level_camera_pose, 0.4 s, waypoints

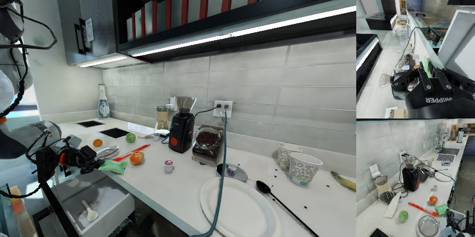R -325 311 435, 98 15 -13, -15 99 1, 23. Camera 355, 1 21 98, 100 -4 0
R419578359598515487485599501023

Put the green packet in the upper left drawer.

R420586359598514488486599502030
